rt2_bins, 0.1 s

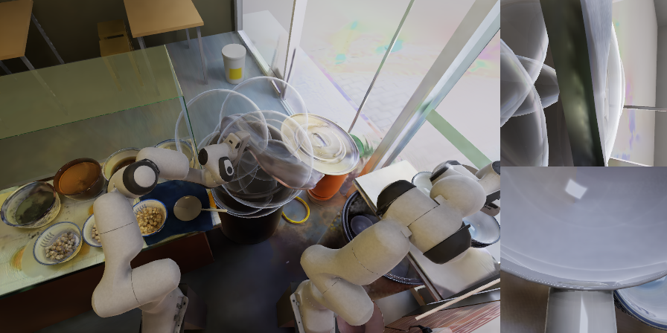R 305 -905 273, 7 -21 -98, -69 -71 10, 35. L 658 -36 196, 56 -65 -50, 33 -38 86, 8. Camera -154 -25 1219, 56 -2 -83, -2 -100 1

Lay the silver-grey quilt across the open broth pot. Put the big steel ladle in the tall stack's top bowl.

0 118 123 128 128 128 130 255 125 132 120 130 130 128 255
